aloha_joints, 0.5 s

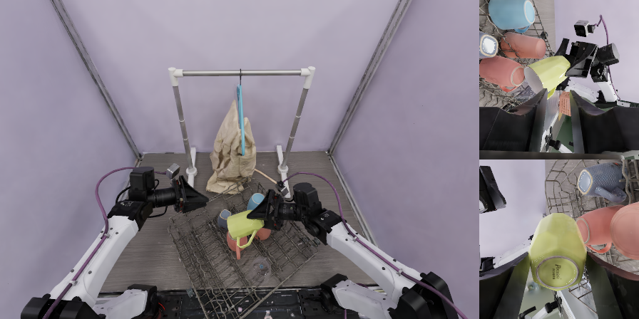R joints 24 65 41 -9 -40 57, 222 -59 208, 32 86 -40, 4 -44 -90, 75. L joints -7 67 54 -21 58 -51, 261 118 274, 36 -88 -30, -3 -34 94, 32. Camera -90 10 851, 68 -3 -73, -4 -100 0
[-0.115, 1.175, 0.948, -0.358, 1.004, -0.898, 0.36, 0.411, 1.129, 0.720, -0.152, -0.703, 0.993, 0.85]

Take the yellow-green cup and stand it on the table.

[-0.121, 1.236, 0.882, -0.033, 1.190, -1.142, 0.36, 0.455, 1.200, 0.632, 0.392, -0.706, 1.366, 0.39]
